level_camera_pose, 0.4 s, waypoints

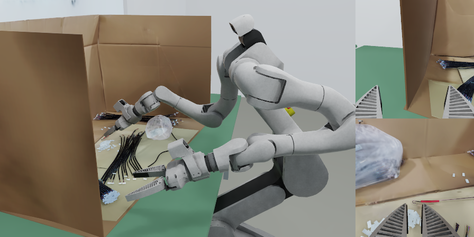R -364 670 1604, -69 64 34, 44 -1 90, 26. L -137 542 885, -94 34 4, 4 -1 100, 119. Base. Camera 718, 0 34 94, 100 0 0
R409668651431564534544499590026 L466635471406534504504499600119 B500500500

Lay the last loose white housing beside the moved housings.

R413670628431564534544499590028
